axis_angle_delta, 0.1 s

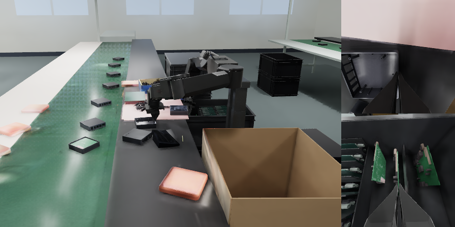R 86 -557 -199, 6 70 -71, 100 -8 0, 2. L 401 123 26, 1 -14 -99, -100 -10 0, 2. Camera 475 1723 650, -10 -93 -34, -99 10 0

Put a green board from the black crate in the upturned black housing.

right position: -0.1 0.0 1.2; rotation: -0.92 0.38 0.11 0.2; gripper: 0.0
left position: 0.2 -0.1 0.7; rotation: 0.02 -0.08 1.00 2.4; gripper: 0.0
